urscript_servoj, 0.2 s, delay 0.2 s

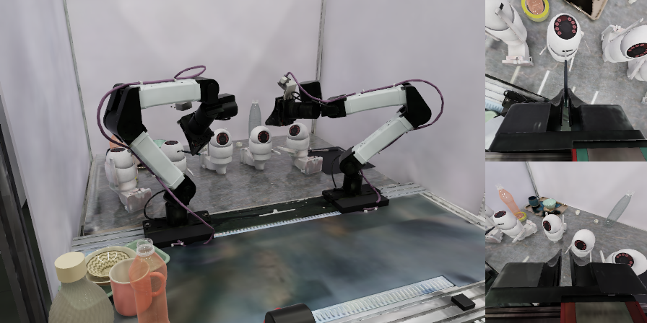R joints 58 46 32 3 28 5, 224 -85 245, 85 49 -16, 50 -87 1, 16. L joints -69 56 56 -87 -48 -96, 143 218 193, 70 22 -67, 41 -90 13, 7. Camera -951 423 584, 88 -30 -37, -32 -95 0
servoj([1.0183, 0.8022, 0.5581, 0.0602, 0.4853, 0.0827]) # right
rq_move(207) # right
servoj([-1.2064, 0.9777, 0.9771, -1.5162, -0.8340, -1.6702]) # left
rq_move(235) # left

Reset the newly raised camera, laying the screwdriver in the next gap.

rq_move(208) # right
servoj([-1.1877, 0.9508, 0.9425, -1.4664, -0.8246, -1.6313]) # left
rq_move(255) # left
